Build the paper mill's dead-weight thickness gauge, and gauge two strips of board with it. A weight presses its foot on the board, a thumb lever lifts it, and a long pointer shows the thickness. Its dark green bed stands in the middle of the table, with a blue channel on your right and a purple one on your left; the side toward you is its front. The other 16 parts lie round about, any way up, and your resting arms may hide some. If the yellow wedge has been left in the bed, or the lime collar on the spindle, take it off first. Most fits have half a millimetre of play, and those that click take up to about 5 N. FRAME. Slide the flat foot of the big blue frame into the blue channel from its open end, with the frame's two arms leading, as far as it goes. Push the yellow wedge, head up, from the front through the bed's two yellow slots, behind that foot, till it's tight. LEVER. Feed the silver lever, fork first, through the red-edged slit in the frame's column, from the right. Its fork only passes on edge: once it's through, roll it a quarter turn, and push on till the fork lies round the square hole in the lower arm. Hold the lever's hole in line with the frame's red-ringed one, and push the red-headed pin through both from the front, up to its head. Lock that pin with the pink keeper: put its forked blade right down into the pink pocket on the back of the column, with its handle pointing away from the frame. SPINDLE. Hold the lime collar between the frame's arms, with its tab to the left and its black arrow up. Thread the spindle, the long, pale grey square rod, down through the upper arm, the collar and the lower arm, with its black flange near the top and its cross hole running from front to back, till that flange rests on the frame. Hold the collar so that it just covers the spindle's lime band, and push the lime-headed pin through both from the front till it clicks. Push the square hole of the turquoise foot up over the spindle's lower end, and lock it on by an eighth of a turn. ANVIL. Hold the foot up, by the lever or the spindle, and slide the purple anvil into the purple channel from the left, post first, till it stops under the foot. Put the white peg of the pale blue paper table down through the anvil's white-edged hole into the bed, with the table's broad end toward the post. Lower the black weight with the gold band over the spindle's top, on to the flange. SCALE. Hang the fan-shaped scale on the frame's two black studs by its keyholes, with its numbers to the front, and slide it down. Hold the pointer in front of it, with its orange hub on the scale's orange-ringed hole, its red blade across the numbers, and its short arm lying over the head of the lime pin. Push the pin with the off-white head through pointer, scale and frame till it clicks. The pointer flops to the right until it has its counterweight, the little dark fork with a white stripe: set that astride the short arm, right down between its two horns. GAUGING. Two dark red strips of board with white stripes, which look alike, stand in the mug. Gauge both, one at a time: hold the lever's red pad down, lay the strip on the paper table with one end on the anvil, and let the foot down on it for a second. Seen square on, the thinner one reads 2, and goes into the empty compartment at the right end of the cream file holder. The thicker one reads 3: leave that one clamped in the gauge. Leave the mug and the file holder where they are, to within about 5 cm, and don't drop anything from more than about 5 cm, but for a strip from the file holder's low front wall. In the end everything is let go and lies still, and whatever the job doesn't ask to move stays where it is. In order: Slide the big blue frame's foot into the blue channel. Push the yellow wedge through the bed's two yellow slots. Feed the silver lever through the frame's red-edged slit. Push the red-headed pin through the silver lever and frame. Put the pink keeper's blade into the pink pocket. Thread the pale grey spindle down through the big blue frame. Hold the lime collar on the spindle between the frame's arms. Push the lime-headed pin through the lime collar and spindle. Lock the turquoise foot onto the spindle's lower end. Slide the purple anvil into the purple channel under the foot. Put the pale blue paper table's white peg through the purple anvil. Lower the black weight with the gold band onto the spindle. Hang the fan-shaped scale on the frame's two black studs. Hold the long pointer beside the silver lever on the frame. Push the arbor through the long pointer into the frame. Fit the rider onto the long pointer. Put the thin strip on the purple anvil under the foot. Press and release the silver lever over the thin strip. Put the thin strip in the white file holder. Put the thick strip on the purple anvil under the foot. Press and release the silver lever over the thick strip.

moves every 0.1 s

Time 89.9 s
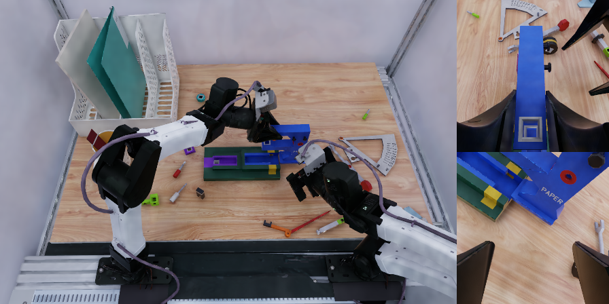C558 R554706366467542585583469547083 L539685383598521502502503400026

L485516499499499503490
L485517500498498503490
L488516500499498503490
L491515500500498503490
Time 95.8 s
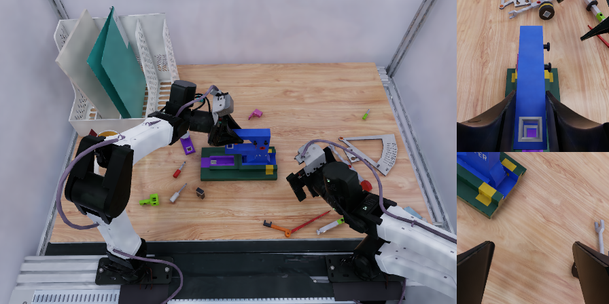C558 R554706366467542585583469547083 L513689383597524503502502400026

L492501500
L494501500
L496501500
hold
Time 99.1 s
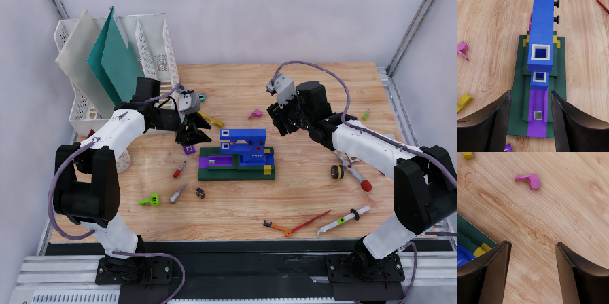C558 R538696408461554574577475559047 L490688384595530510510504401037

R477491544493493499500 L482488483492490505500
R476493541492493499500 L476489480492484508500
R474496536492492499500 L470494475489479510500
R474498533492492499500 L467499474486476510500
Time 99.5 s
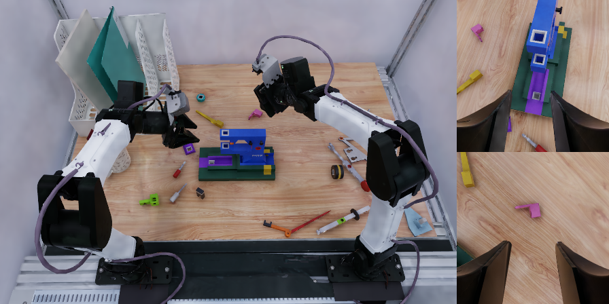C558 R529695422457559568574479564047 L480682381589536527526508404037

R474501527492492499500 L465502475484474510500
R475504523492493499500 L464504476483473509500
R474508518491492500500 L464504476483472508500
R471510514491492500500 L464504475483471507500
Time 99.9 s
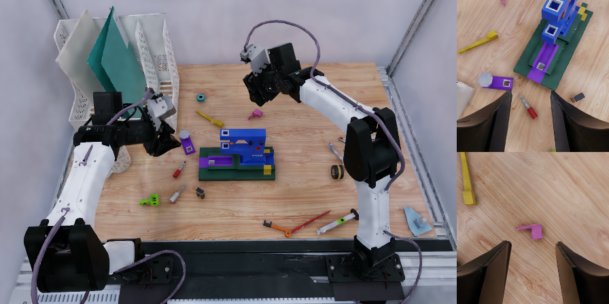C558 R522697431454564562571484569047 L468679376574546549551508414037

R464516509490491501500 L464505475484470505500
R459520504490491502500 L464505476485469504500
R456525496491491503500 L463505477486469502500
R456529489492491504500 L464504478487469501500
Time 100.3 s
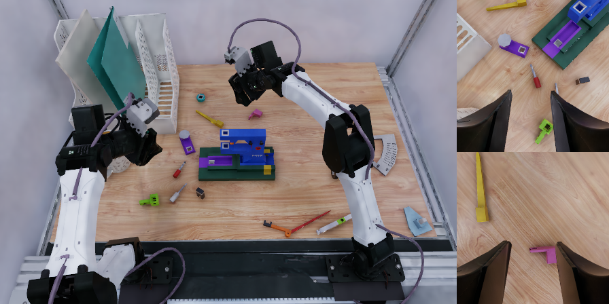C558 R510705433449568553565490575047 L454676370553552567575509434037

R462530480493493504500 L465504479488470500500
R465528476495494505500 L468504480489471499500
R475523475497496505500 L474504484490476498500
R483521474498497504500 L478504487492479497500
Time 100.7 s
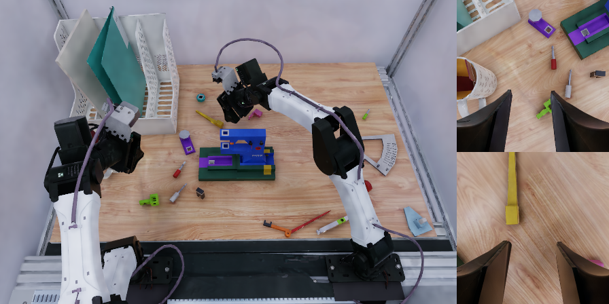C558 R502720424447573543561497580047 L443674365530554578590511458037

R488510480500498504500 L486504491493486497500
R488496488503499505500 L492502494495490497500
R485483500506499506500 L499504498494495496500
R484478507507499506500 L503504500495498496500
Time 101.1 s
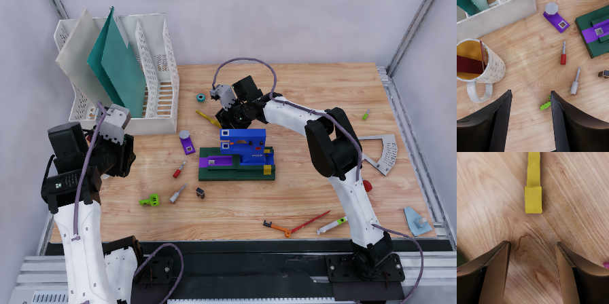C558 R500729418448576539560500580047 L439673362521554581594512468037

R486476509506499505500 L504504501495499496500
R490477508505500504500 L504504502495500496500
R492478509505500504500 L505504502495500496500
R492478509505500504500 L505503502495501496500
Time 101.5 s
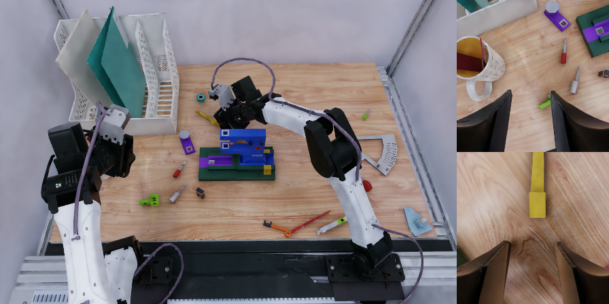C558 R499729418447575539560500580047 L438674362521555581594511469037

R492478509505500504500 L505503502496501496500
R492478509505500504500 L504500502498501497500
R493479508505500504500 L504496501
R495483506504500503500 L504493501
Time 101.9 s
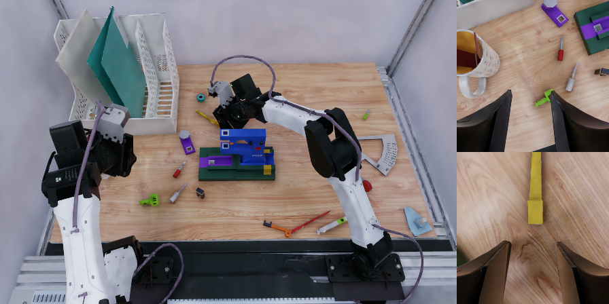C558 R498727419446573541560500580047 L438676362521558579595506470037

R497487503503500502500 L503493501
R498489502 L503495501
R498490502 L502497500
R499490502 L502499500
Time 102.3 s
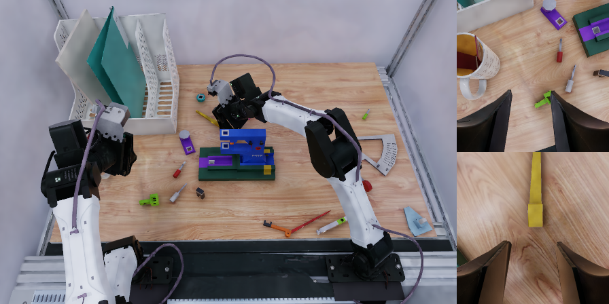C558 R497725420445572542560499580047 L439674363522557579595506469037

R500493501
R500497500
hold
R501504499
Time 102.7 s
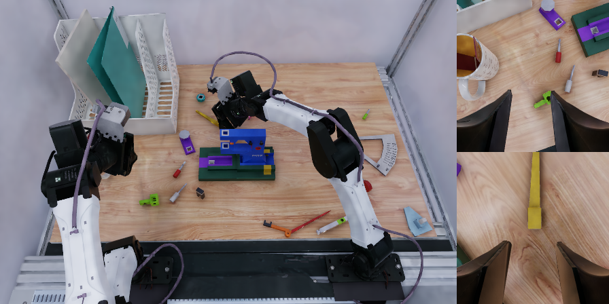C558 R497722420444571543560498580047 L439674363523557579595506468037

R502505499
R501505499
R501505499
R501505499
R501505499
R501505499
R501505499
R500506501
R498507502498499499500
R495508505
R494511506
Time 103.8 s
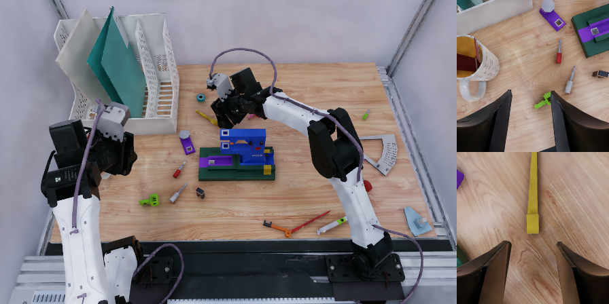C558 R495719422443569545560497580047 L439674363523557579595507468037

R494522504497499497500
R496532500495499496500
R497533497494499496500
R498530498495499496500
